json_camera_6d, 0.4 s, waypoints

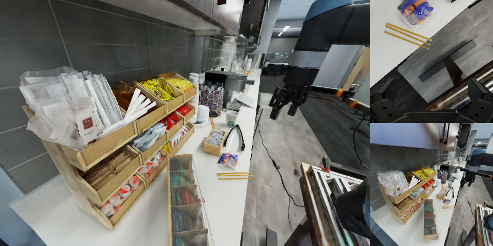R 332 -26 467, -3 87 49, 92 -17 36, 85. Camera 504, 2 -88 -47
{"arm": {"position": [0.332, -0.026, 0.467], "rotation": [-0.399, -0.457, 0.795, 0.916, -0.167, 0.364], "gripper": 0.085}}

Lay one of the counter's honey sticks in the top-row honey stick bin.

{"arm": {"position": [0.268, 0.056, 0.499], "rotation": [-0.802, -0.427, 0.418, 0.569, -0.332, 0.752], "gripper": 0.085}}
